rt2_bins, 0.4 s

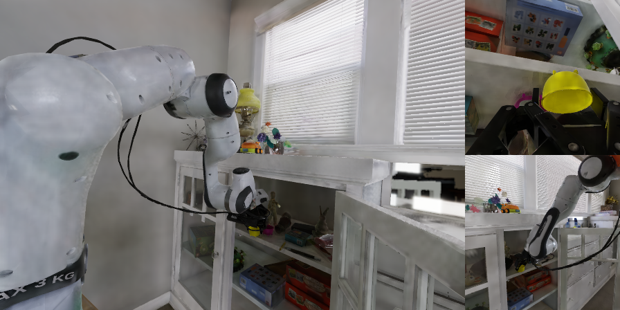R 758 38 28, 53 2 -85, -5 100 0, 64. Camera -65 -345 373, 84 55 0, 54 -84 6

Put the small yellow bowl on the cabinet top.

0 128 128 130 128 128 128 203
